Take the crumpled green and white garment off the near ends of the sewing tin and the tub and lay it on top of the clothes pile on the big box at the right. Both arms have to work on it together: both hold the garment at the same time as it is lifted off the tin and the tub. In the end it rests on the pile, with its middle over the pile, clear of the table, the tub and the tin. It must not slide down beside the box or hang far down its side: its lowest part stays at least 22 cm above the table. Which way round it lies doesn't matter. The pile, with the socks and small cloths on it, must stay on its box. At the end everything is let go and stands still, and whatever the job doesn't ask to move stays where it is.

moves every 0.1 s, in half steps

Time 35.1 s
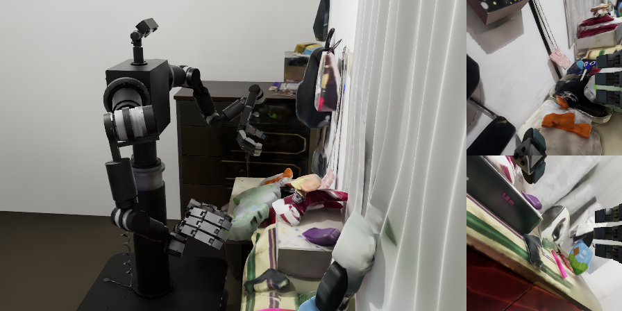C520 R492689594592538493508500600114e405687605 L538685814594532489489498401114e476672854

R499500510509498507500 L498500496502504498500
R498498522519494512500 L495500493504510496500
R497498547537490524500 L488502483507520491500e492484539
R497500565552488536500 L483502478511528489500e492476551
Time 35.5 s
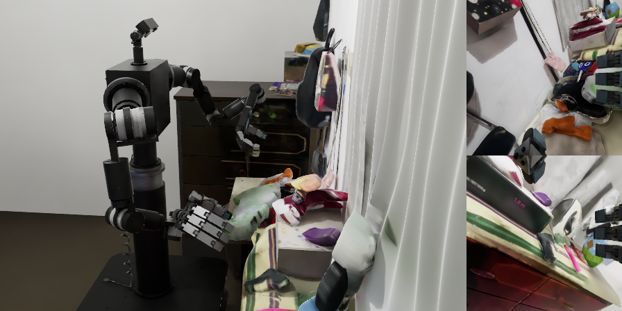C520 R492689600586551505506480598114e400686607 L537684812594527480479503402114e476669859

R496500585563486539500 L479504472512534485500
R495500595565486543500 L478504468514540482500
R496502603567486543500 L476506464516542482500e513460543
R494502605569488542500 L478506462516542480500e516452549
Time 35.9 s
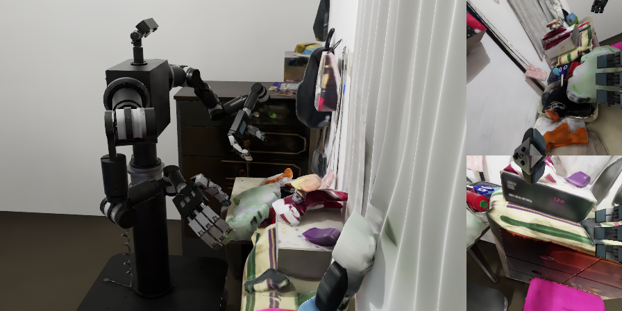C520 R491691620563566541512440579114e394683622 L532685804587518455452517414114e478663866

R494504607569488542500 L480510462516544478500
R496504605569488541500 L480512464516544480500
R494508605569488542500 L484512464516542480500
R494508605569488542500 L488514461516542478500e534464502
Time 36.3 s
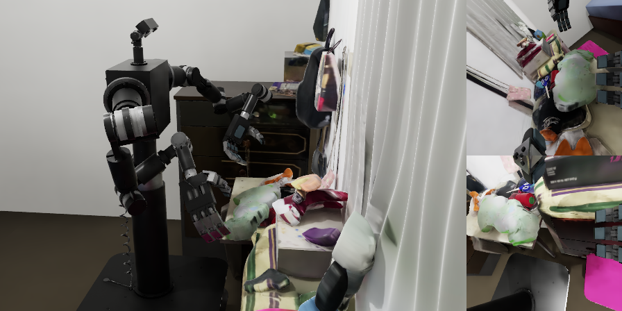C520 R489694642536553577531416544114e402678645 L527689796570514430430534437114e483656869

R494512603567490543500e601478561 L490518461516542478500e535470490
R493514601565490541500e604486530 L492520465516542478500
R493520597556492536500 L496522464516542478500
R489524598548492531500 L498526464518542480500
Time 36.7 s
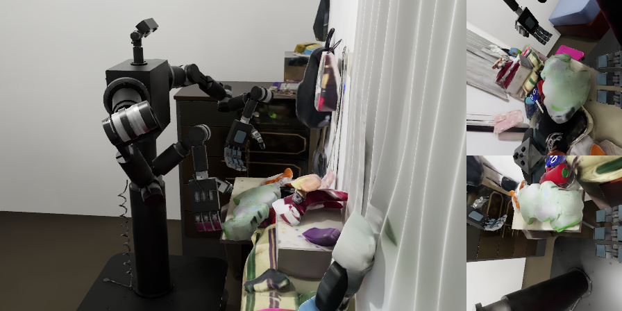C520 R487698664518522596555417508114e418673655 L525694789546514412421552467114e489652864

R486528594533494522500e509494509 L500528464516542480500
R486530590520496514500e490502499 L502526466514542478500e524494467
R483534580509496505500 L505526473514536480500e521490473
R484536574 L507526475514534482500
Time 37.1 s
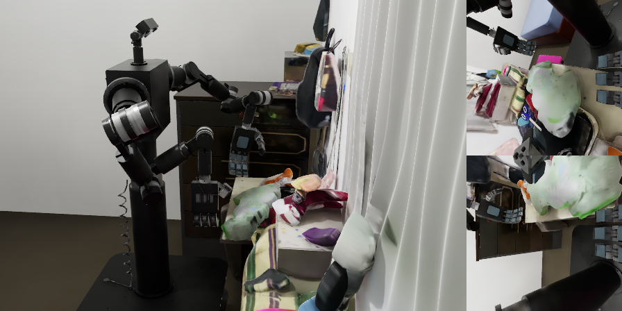C520 R485704681515510598562422499114e417672657 L524699784523519404423564494114e493652858

R483534564 L507524477510530485500
R486532554e481508490 L508520481509522487500
R487528544e490514481 L508518485505514491500
R489526531 L506514485503510494500
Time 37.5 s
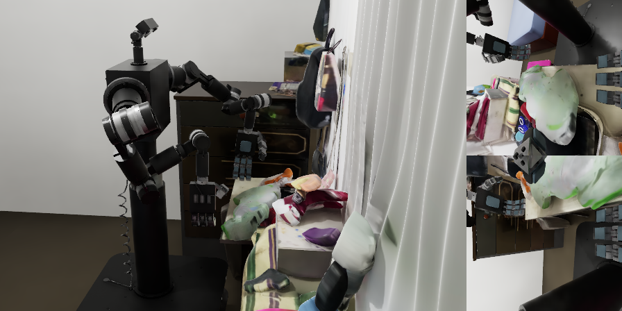C520 R481711695514509599562422498114e411672657 L525705780506524403430570513114e495653853

R494518519 L505508489
R495510511 L503504492
R498504504 L502502496e504492502
Le504492504
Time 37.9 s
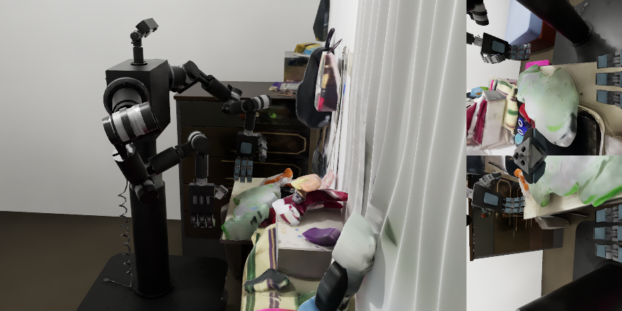C520 R480713697514510598563422499114e410672657 L526706779505525403431571515114e496653852

L502496496
L502498496
R502500496 L502498498
hold
R502520498 L502500496498502500500
R502540496 L499502494498504500500
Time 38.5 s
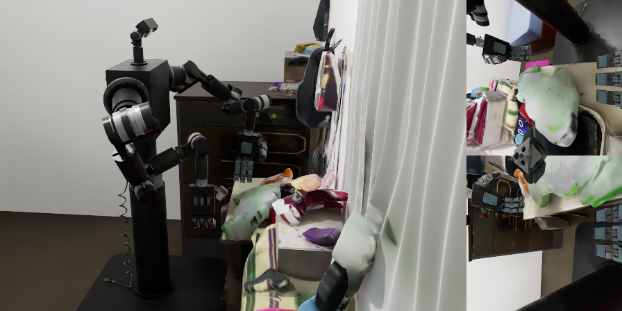C520 R481714697514510598562421499114e409672657 L526706779505524403431571515114e496652853

R502540496 L497508494500508498500
R504532498 L498514496500512498500
R514520496 L498516496498514498500
R524512495 L496518496498514496500
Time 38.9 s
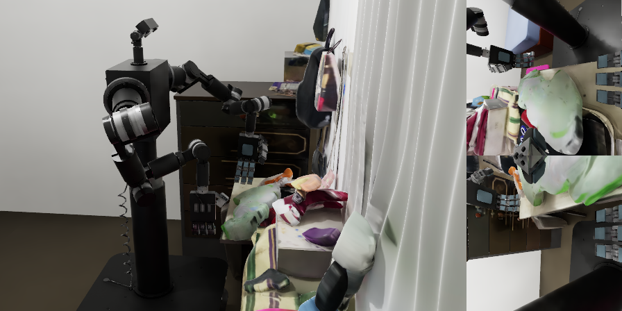C520 R482722696514510598562422499114e409674655 L525708776496522403434572519114e496652853

R539506492 L496520496500516496500
R549500490 L495522494500516496500
R547500487 L495520494498516496500
R543500485 L493520495498516496500
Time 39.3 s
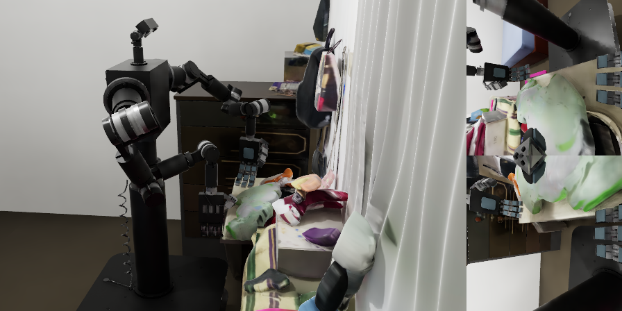C520 R491722694514510598562422499114e417674654 L524712775484521404439575527114e495653854

R525498473492500503500 L496520496498514496500
R510498465482498504500e525492507 L496520496498516498500
R501498454478496504500e521496504 L496520496500516498500
R500496446478494504500 L497520494500516496500
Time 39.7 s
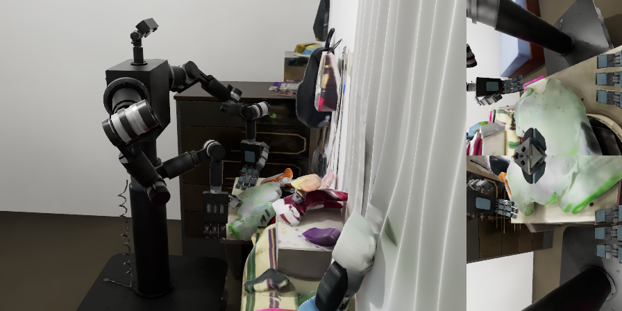C520 R493722687511521597564424510114e423673654 L523717775473521406444576533114e494653855

R510496443488498503500 L497518494498514496500
R520496445 L498516496498512498500
R534496448 L498512498500508498500
R545498451 L498506498500504498500
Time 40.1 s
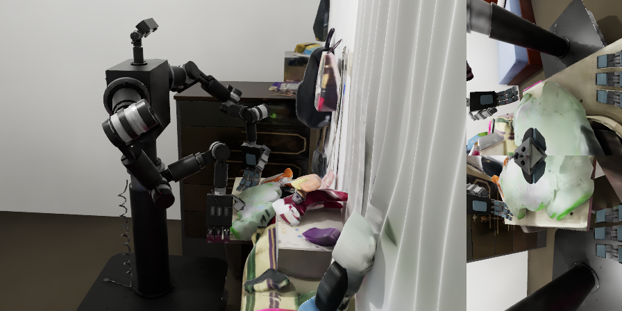C520 R496721677510525596565425513114e428675650 L523719774467521408448577536114e493654855

R529498471
R509498491
hold
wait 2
R502504500 L499506488502510500500
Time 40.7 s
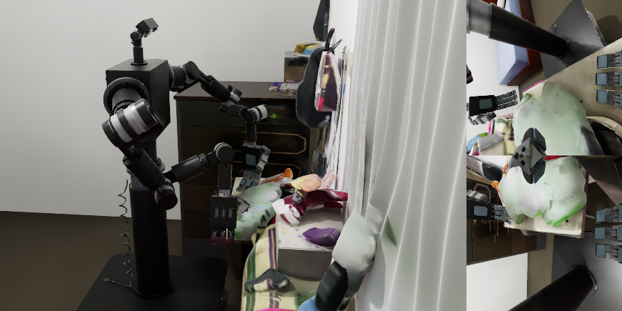C520 R501721672511525596565425512114e432675648 L522720774465521409449577538114e493654854

R506506501 L497512476504518498500
R506506501 L500510466502520498500
R506504501 L502508464500520500500
R504504502500500502500e500490516 L501504460500512500500
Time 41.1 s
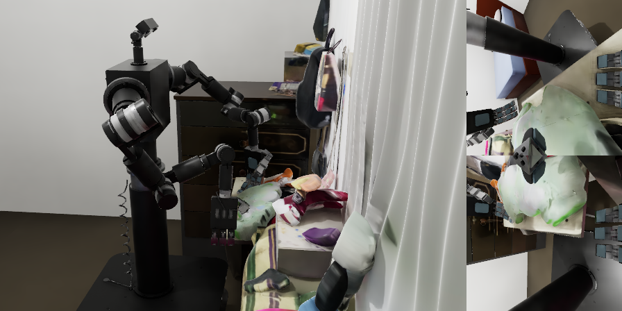C520 R501722673510525596566426513114e432675649 L521723768452523415455577546114e495656848

R502504502e498490518 L499502456500506498500
R500504502 L496500464500504496500
R498504502 L495500472499502494500
R498504502 L478496486501500472500
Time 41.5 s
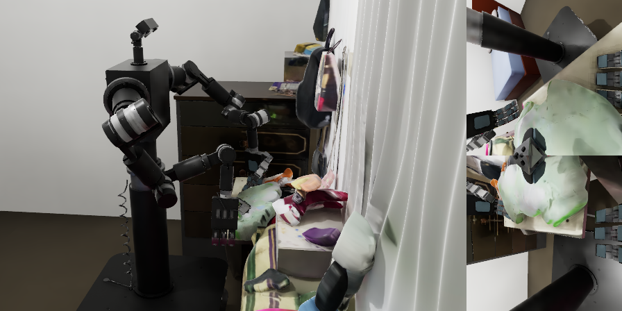C520 R502723674510525596566426512114e432674651 L521723761451524416458578547114e495658842

L461490494500500450500
L442492501502502429500
L436496503503502417500
L439498499500500407500
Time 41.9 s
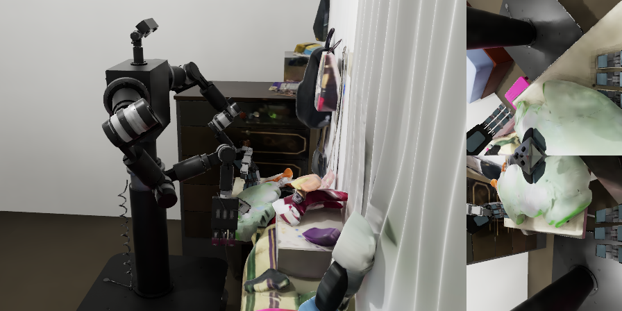C520 R502723674510525596566426512114e432674651 L511721760473547416507588547114e483667844

L447502498497496404500
L464500498494494412491e392564468
L471496495489496421491e404550467
L500496500473484461489
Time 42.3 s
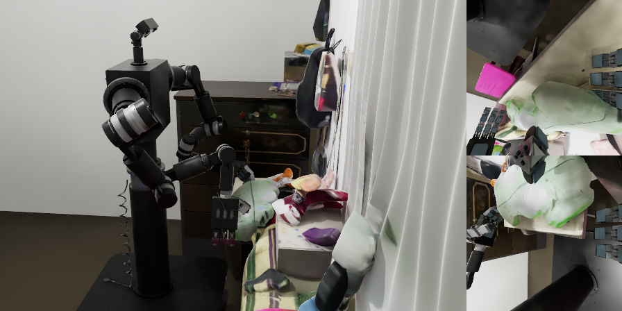C520 R502723674510525596566426512114e432674651 L505722761506546412549576543098e464678838

L527496509459472491485
L540500512452468499483
L540506514450466500480
L539512510466474502483
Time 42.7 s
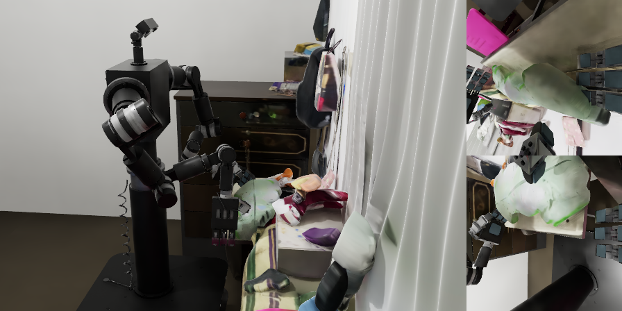C520 R502723674510525596566426512114e432674651 L514721763529514405543586526060e459680836

L541514507482482504478
L537508504491488505488
L530504503495492507482
L522506500498496516496
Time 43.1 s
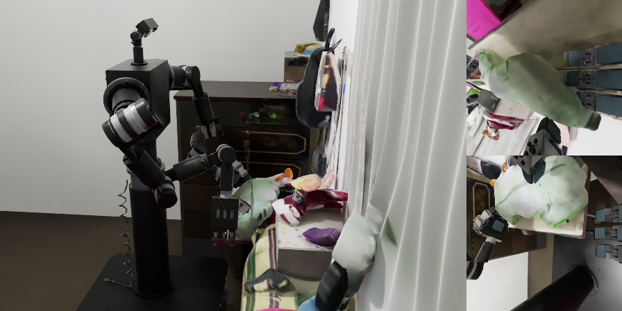C520 R502723674510525596566426512114e432674651 L520724764536510407536590523030e460681834

L516508500499498524492
L512508501498498532500
L510510501498500538500
L508514501501500544500
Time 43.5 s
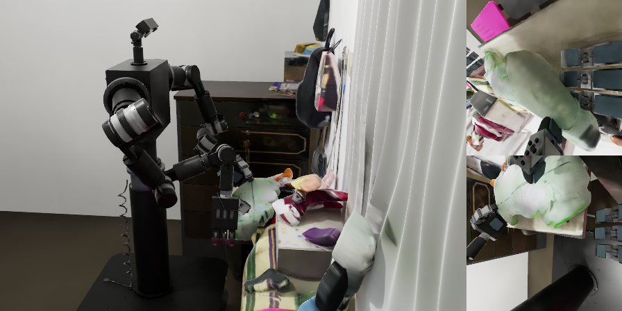C520 R502723674510525596566426512114e432674651 L522726764532518407512597523027e467678836

L510514503499498548500
L510514501498498553500
L512516501501500558500
L512516501499500566500
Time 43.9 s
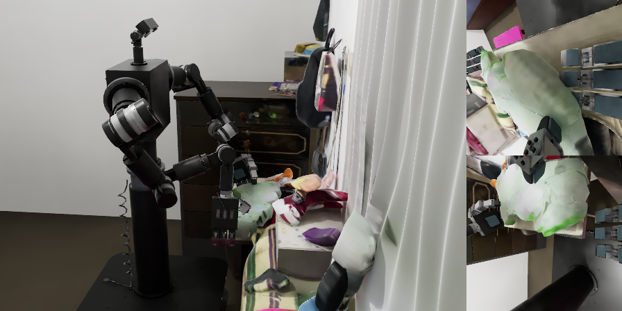C520 R502723674510525596566426512114e432674651 L524730764522531407472593524027e477674835

L512518499500498570500
L508508499499498540500
L506498497497496510500
hold
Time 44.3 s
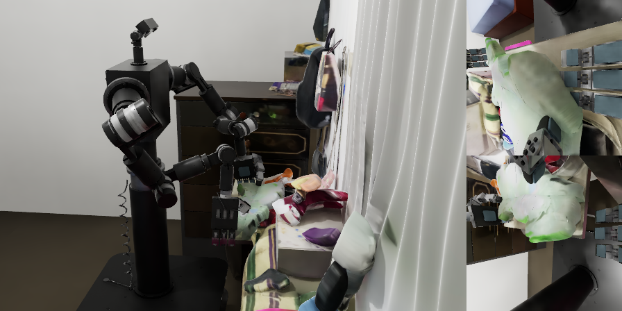C520 R502723674510525596566426512114e432674651 L527731764516534407451584523027e484670833

hold
hold
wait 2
R481502506500504502500
R461502514500510502500
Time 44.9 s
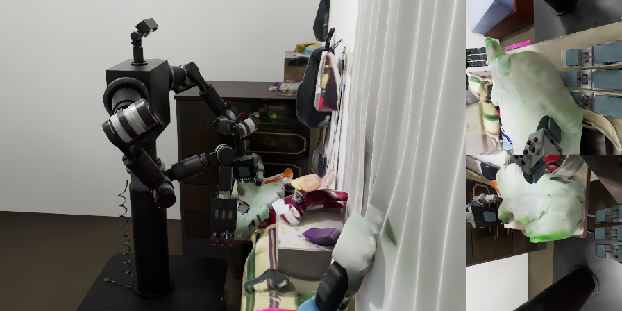C520 R501723674512525596566425511114e430674651 L527731764516535407451584523027e484670833

R440502521500514502500
R428502524500516500500
R421502533500516500500
R420500539500514502500e426500502
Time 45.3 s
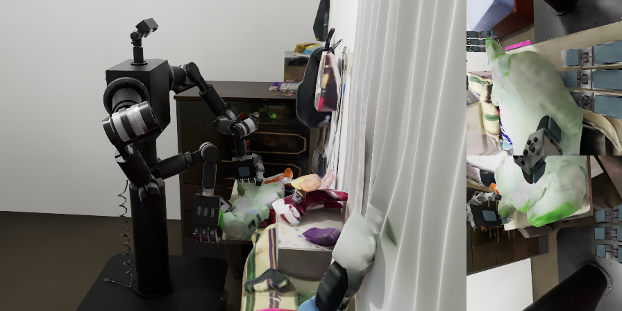C520 R485723680525525594567426502114e415673656 L527731764516535407450584523027e484670833

R443502549500506502500e458502499
R466506556
R493502549
R508500539
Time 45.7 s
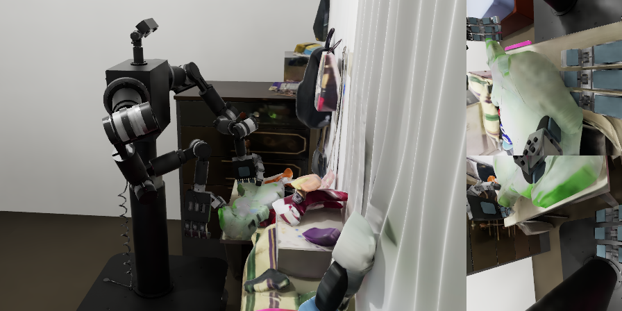C520 R479724690525526593568427502114e410672657 L527731764516535407450584523027e484670833

R524500536e533500504
R530502537e543500503
R534504532498500500500
R537506526
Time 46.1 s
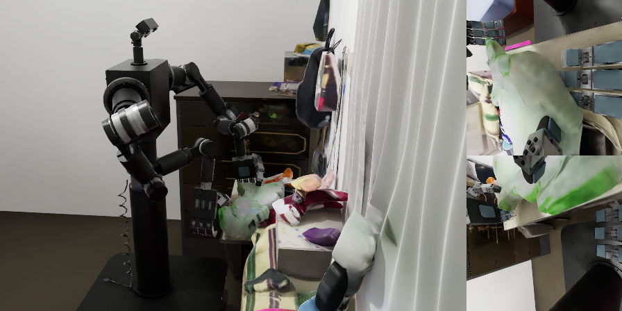C520 R485725697526527593568427502114e418671659 L527731764516535407450584523027e484670833

R537514510496500500480
R533522492496500500480
R520528484494498501486
R508534481490500503480
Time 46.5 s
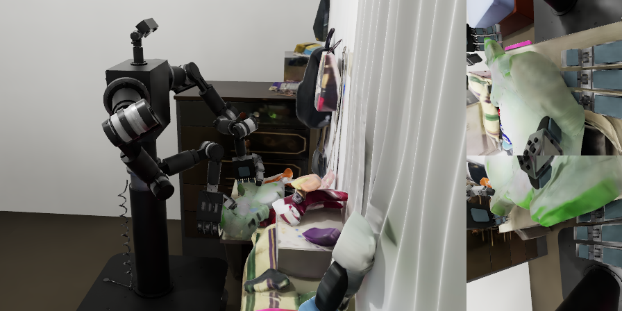C520 R490730696525531592569428506074e423670659 L527731764516535408450584523027e484670833

R504532483488500503485
R503532488488498503480
R503524492492500501495
R501516494494500501490
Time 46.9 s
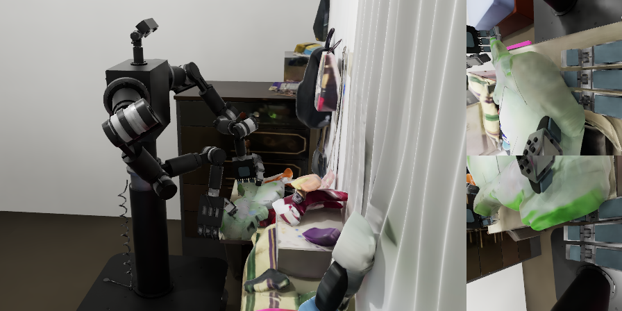C520 R491736694524537590570429510046e426670659 L527731764516535407450584523027e484670833

R500508498
hold
R500490500 L500492500
R500480500498500502500 L500484500
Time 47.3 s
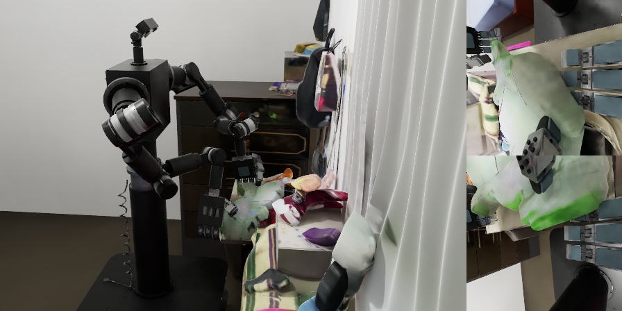C520 R491736694524538589570430511047e426670659 L526731764516535408450583523027e485669833

R504458498494500499500 L504466500496500498500
R508440497493500495500 L508452499493500495500
R516422496491500493500 L514438498491500491500
R519412492489500489500 L517428494489502489500
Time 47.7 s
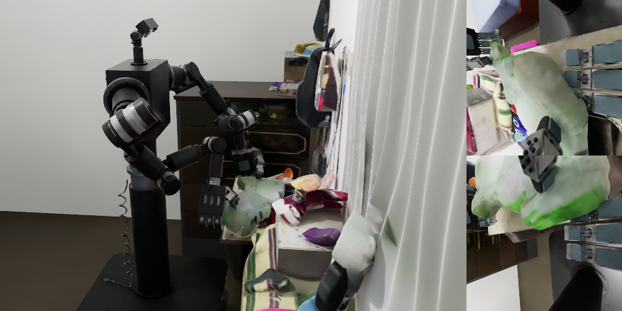C520 R493725693525542587569429515047e428668662 L527722763516530406452586519027e486668835

R531406488488502485500 L531422488488502487500
R541408485488502485500 L541420485488500485500
R548412482490500483500e548488499 L546420483490500483500
R548420482490500483500e550490494 L548428482490500485500
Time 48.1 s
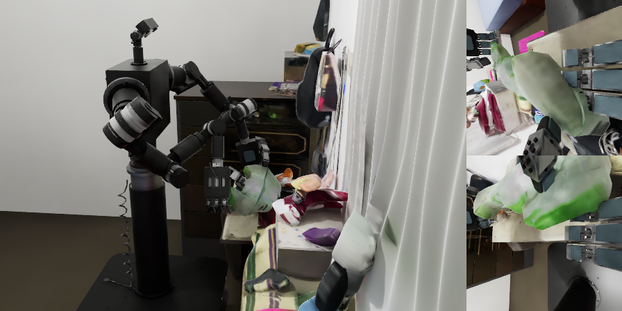C520 R501705690530546583560423521047e434664664 L535705760518520404462592512027e491664835

R537444486493500489500 L539446486493500489500
R525460489495500491500 L527460489495500491500
R513480494 L511480495497500494500
R502496498 L502494500
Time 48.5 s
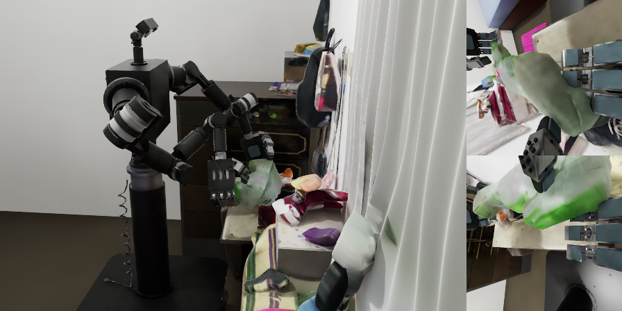C520 R506696688533547582555420524047e439662664 L541697758519515403468594509027e493662835

hold
hold
hold
R496494500496500484500 L492486501496500484500
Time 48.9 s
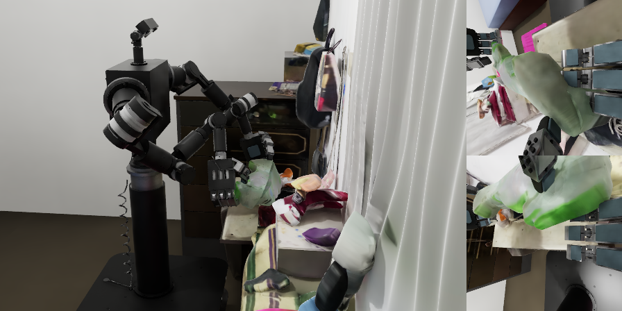C520 R506696688533547582555420524047e440662664 L541697758519515403468594509027e493662835

R488490503493500471500 L484472504493500471500
R486472502492498467500 L482450504492502467500
R494450499492498465500 L488428503492502465500
R503428494492498465500 L494406497492502465500
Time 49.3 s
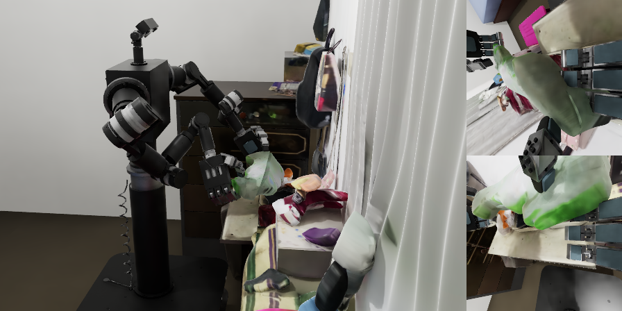C520 R505688687545542579531410530047e431668662 L537684758521503402494600502027e492662839

R507414491492498465500e507510487 L497394494492502465500e545452503
R514406484492498465500 L505386489492500465500e583404501
R522402477492498465500 L508380483492502463500
R532396466493500475500 L523378471495504472500
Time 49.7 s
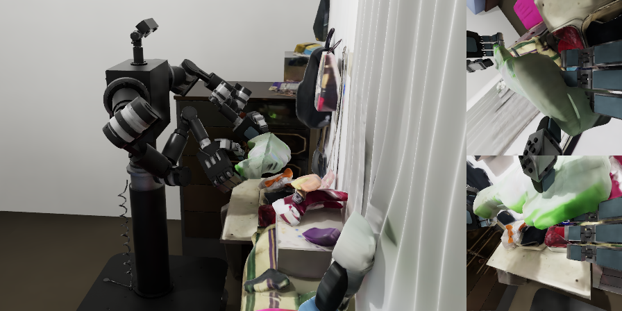C520 R508668684553534578508407536047e435668659 L539660756520492402519598496027e504646837

R538394460496500484500 L534384462498504482500
R550400446498502484500e556476500 L544394447494502487500
R557410433498502484500e553480490 L549406436495502489500e530448446
R561434417498502486500 L555426419494502487500e519464439
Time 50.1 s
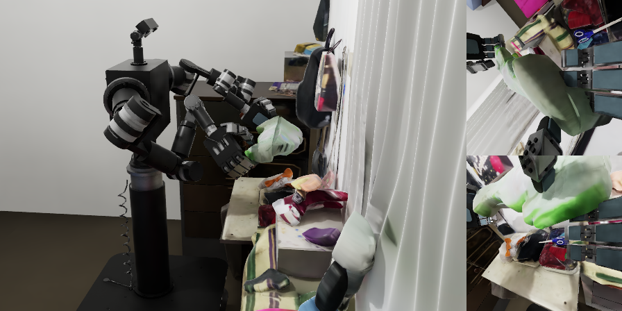C520 R519649671556530577498407538047e447665657 L549639744517487402529595492027e511636826

R568454404498502486500 L560444405496502486500
R564470392496500486500 L555460395496504486500
R560476387496500486500 L550466390496504486500
R549484380498502486500 L541476383494504487500e475522404
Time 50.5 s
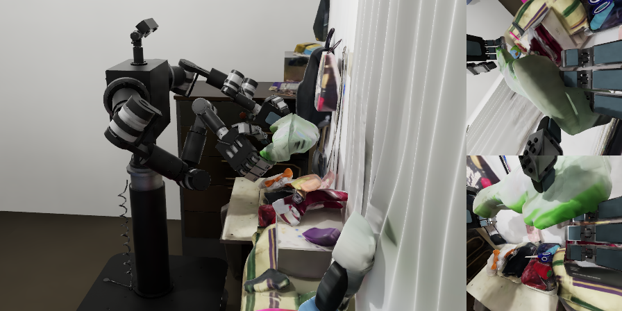C520 R532642649560526576489409539047e457667643 L560631722513483402538592489027e511633810

R542490376498502486500e509530416 L534482377494502487500e466528397
R532498372497500494500e507524417 L526490374497500494500
R524500373 L520494373
R519510369 L513508368
